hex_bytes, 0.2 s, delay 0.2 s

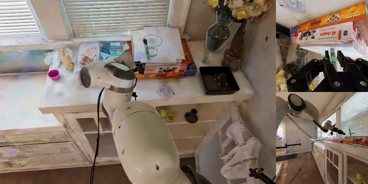R 17 594 611, 54 50 68, -82 14 55, 26. Camera 1135, 1 80 60, 100 -1 0

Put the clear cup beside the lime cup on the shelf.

7B18367E87DE771876B46
